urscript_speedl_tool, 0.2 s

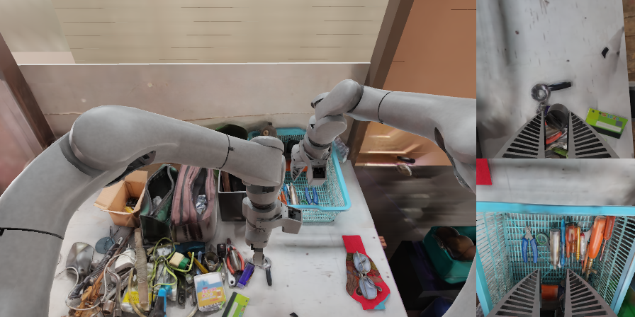R 200 715 680, 0 94 34, -100 0 -1, 34. L 54 779 439, 0 100 -1, -12 -1 -99, 33. Camera 883, 0 68 73, 100 0 0

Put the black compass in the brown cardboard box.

speedl(in_tool([0.000, 0.000, 0.000, 0.00, 0.00, 0.00]), a=5) # right
rq_move(178) # right
speedl(in_tool([-0.093, -0.035, -0.099, 0.09, -0.01, -0.01]), a=5) # left
rq_move(216) # left
